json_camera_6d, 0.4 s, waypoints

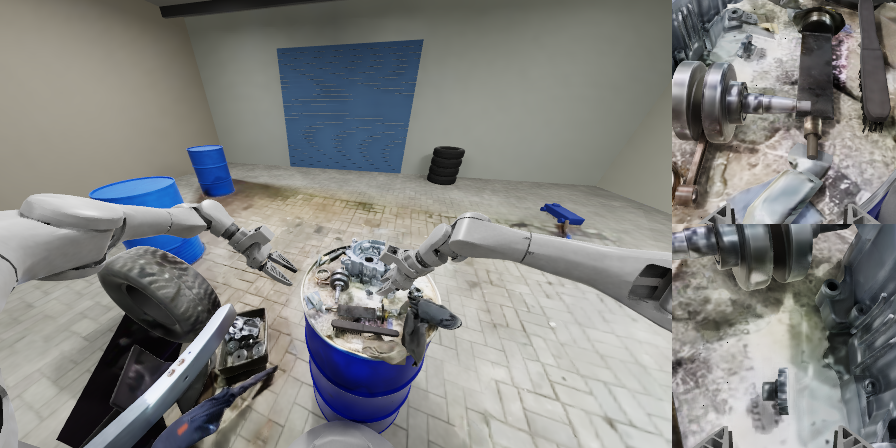R 172 237 733, -32 57 75, 46 -60 65, 50. L -164 189 705, 69 65 32, -9 51 -86, 54. Base. Camera 669, 0 -86 -51
{"right": {"position": [0.172, 0.237, 0.733], "rotation": [-0.830, -0.554, 0.069, 0.456, -0.603, 0.654], "gripper": 0.050}, "left": {"position": [-0.164, 0.189, 0.705], "rotation": [0.717, -0.563, -0.411, -0.090, 0.511, -0.855], "gripper": 0.054}, "base": [0.000, 0.000, 0.000]}

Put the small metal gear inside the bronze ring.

{"right": {"position": [0.134, 0.272, 0.786], "rotation": [-0.843, -0.536, 0.049, 0.424, -0.605, 0.674], "gripper": 0.050}, "left": {"position": [-0.164, 0.189, 0.705], "rotation": [0.717, -0.563, -0.411, -0.090, 0.510, -0.855], "gripper": 0.056}, "base": [0.000, 0.000, 0.000]}
